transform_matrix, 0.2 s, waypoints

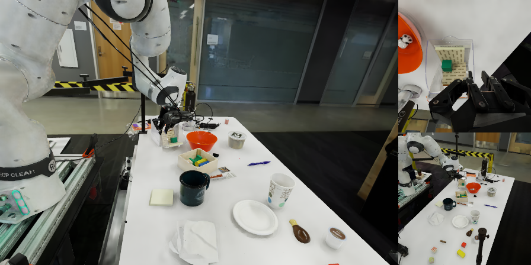R 357 418 112, -16 31 -94, -90 -43 1, 24. Camera 355 -509 531, 18 90 -40, 98 -16 9
matrix: 0.405 -0.901 -0.156 0.357 -0.847 -0.434 0.307 0.418 -0.344 0.008 -0.939 0.112; gripper: 0.024

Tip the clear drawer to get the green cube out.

matrix: 0.402 -0.901 -0.160 0.356 -0.838 -0.433 0.332 0.438 -0.368 0.001 -0.930 0.079
